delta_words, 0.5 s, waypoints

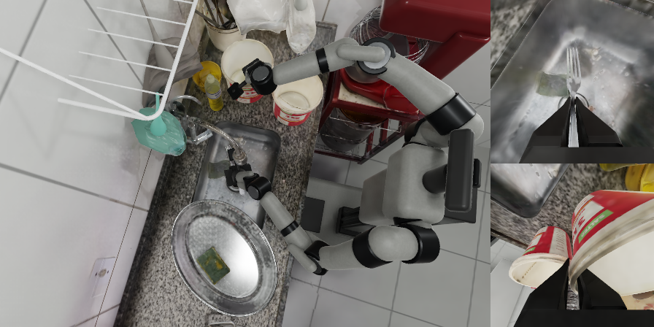R 43 991 541, 17 97 20, -52 -9 85, 10. L -57 1218 292, -21 83 52, 96 7 29, 8. Camera 1197, -1 97 25, 100 1 0

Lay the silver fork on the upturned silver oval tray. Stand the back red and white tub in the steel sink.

R right 10 up 70 near 50 tipnear 4 ccw 12 tipleft 1 close 10 L left 20 up 80 near 110 tipnear 2 ccw 14 tipright 3 close 8
